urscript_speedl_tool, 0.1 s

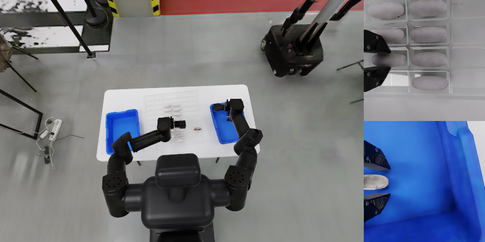R 357 1307 553, 10 99 6, 6 -7 100, 40. L -99 1290 392, 1 100 -8, 8 -8 -99, 22. Camera 1328, 0 93 37, 100 0 0

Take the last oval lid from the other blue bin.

speedl(in_tool([-0.009, 0.000, -0.014, 0.00, 0.00, 0.00]), a=5) # right
rq_move(220) # right
speedl(in_tool([0.000, 0.000, 0.000, 0.00, 0.00, 0.00]), a=5) # left
rq_move(165) # left
